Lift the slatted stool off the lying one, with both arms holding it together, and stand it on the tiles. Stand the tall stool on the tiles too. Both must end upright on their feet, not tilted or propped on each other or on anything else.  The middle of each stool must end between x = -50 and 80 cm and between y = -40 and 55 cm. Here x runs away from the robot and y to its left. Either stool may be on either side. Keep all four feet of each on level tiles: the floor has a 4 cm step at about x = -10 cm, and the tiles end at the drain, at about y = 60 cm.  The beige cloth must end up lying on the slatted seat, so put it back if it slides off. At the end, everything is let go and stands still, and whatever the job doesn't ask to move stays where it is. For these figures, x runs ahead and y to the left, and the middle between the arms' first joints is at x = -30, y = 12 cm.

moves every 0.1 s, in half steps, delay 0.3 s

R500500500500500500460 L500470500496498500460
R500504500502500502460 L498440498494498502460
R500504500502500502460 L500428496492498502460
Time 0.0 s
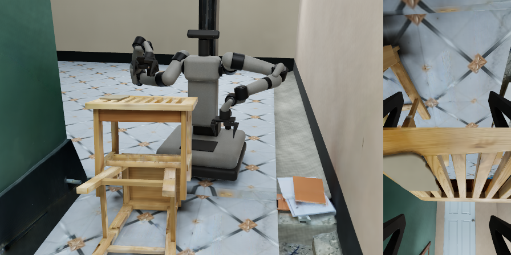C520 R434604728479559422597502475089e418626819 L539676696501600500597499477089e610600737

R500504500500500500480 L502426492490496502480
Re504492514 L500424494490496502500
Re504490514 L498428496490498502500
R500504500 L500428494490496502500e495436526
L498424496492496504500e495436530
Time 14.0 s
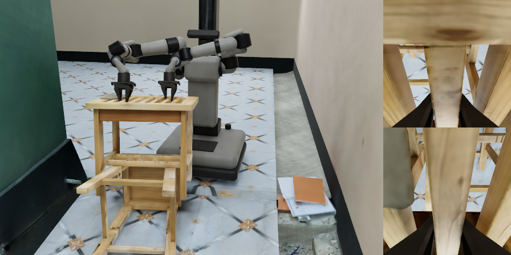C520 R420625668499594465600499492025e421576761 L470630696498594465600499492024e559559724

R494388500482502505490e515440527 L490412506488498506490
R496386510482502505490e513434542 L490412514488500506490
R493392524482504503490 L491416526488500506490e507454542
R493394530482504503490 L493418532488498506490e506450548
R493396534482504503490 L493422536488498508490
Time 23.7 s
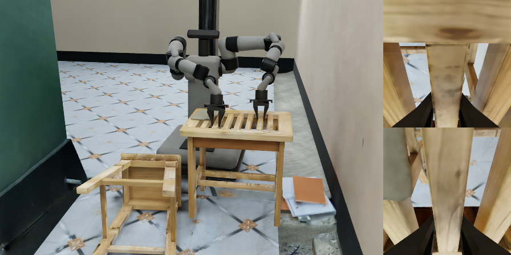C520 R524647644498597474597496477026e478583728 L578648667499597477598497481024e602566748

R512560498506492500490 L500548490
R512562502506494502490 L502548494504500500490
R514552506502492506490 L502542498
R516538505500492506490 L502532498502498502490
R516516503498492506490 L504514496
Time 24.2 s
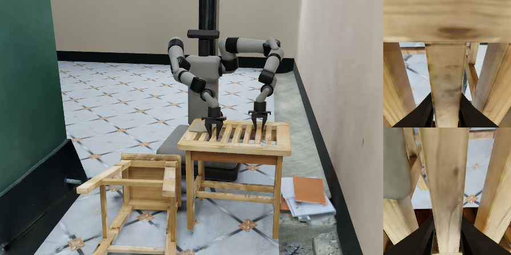C520 R522660640500598479597495475026e484593725 L576660663498598480598497480024e600571740

R518508501496492506490 L504508494
R518506499496492506490 L506508494498498504490
R516508499496492506490 L506508494
R518506503496492504490 L504504496
R516502501496492504490 L504502496
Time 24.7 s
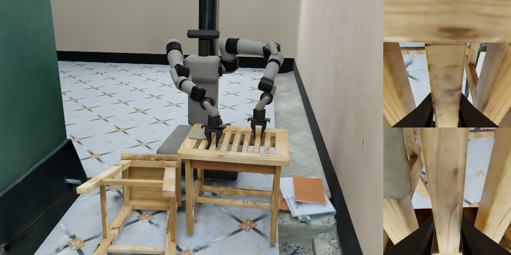C520 R522667640498598480597497475026e484601724 L576668664497598482598499480024e599575737

R514504500496492504490 L504504496
R516506503498492504490 L504506498
R518508505498490504490 L504510498
R518510507498490502490 L504514500
R518512509500490502490 L506516504502498502490
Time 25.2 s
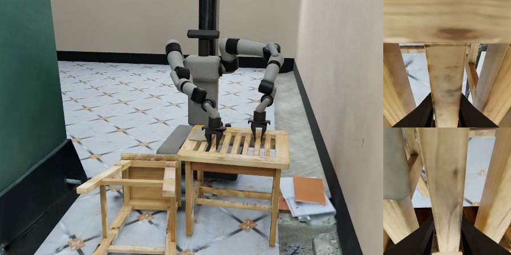C520 R522669639496598480597498475026e484603724 L576669663497598481598499480024e599576736

R518510509500492502490 L506514504
R518510509500492502490 L506514504
R520510511500492502490 L506514504
R520510511500492502490 L506514504
R518510509500492502490 L506512504
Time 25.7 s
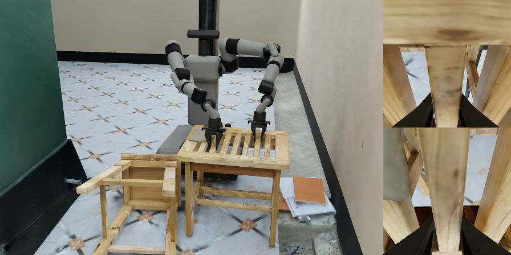C520 R522669639496598479597499475026e485604724 L575669662496598481598500479024e599576736

R518510511500492502490 L506512504
R512510508500494502490 L506514506
R510510508 L506512504
R510510510 L504512504
R512508510 L504512504
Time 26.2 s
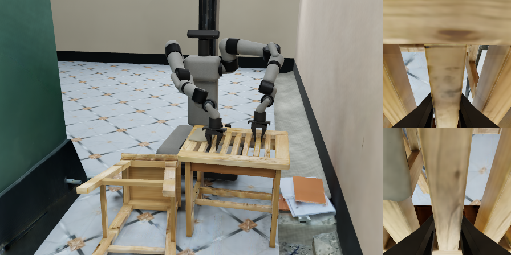C520 R522669639494597477597500476026e485605724 L576669662496598481598500480024e599576736

R512510510504496498490e504514500 L506512504
R510508508e504514500 L506512504
R512508508 L504510504
R508508508 L504510504
R508508508 L504512506
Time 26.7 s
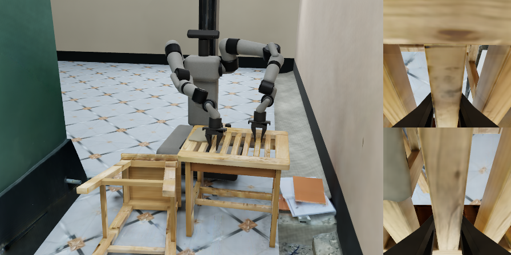C520 R522669639495597477597500477026e485605724 L576669662496598481598500480024e599576736

R508508508 L504512504
R508506506 L504510504
R508504506 L504510504
R508504506502498500514 L504512506500500500514
R508504506502496500512 L504512506502500500514
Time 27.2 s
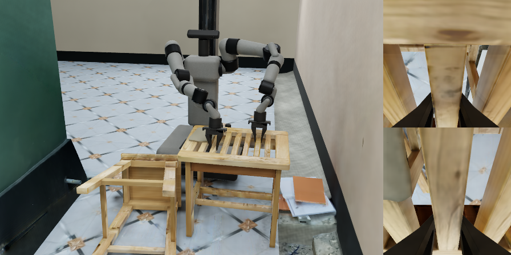C520 R522669639494597477597500477026e485606724 L576669662496598481598500480024e599576736

R510504506500496500511 L504512506502500500513
L496514514
R494500500 L494512512
R494498496 L494508510
R496498498 L496506508
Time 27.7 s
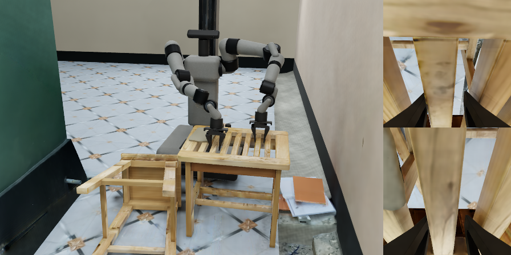C520 R524671640495598479598500479036e485606724 L577669661496598479598500481036e600576736

R498474500 L498478504
R500448500 L500450502
R498426492 L498430498
R496424492 L498426496
R480444499 L482440497
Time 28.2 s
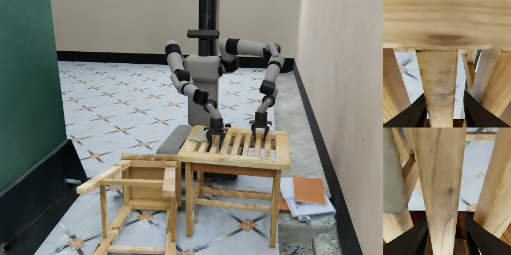C520 R524667641496598480598499479036e483605724 L577667663496598482598500480036e600575737

R458462505e456462505 L470456503
R428480512498504504539e418466509 L452472510500490502540
R412478513494506504539 L444480512504482504540
R426486510496504502526 L460488509504484502540
R426498514496504502507 L460496509504484502520
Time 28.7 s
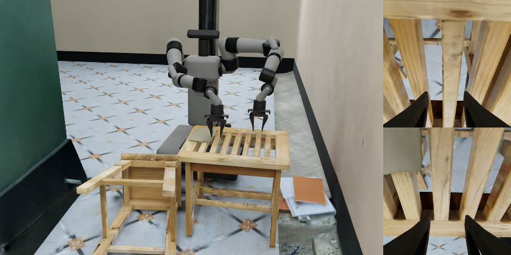C520 R521654643496597478598499480049e476598725 L572654664495598481599502483050e599570740

R427500524494502504500 L456498511504480504508
R423500529494502502500e411486531 L448500514506478506500
R436504514e445482522 L466498509504486502500
R438498514496502502500 L468498509504486502500
R439494522494500502500 L460500511506480504500
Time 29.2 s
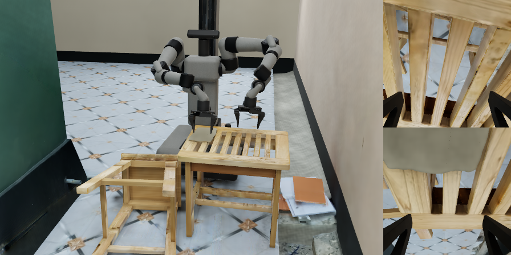C520 R506652648496596473598498480075e455597729 L560652666492598485600508502089e598568740

R429496530494500502500 L447500516508478506500
R439502516 L466500511506486502500
R439502518496504502500 L468498509506486502500
R443500526494500500500 L460500511506480502500
R427500532494500502500 L447500516508478504500
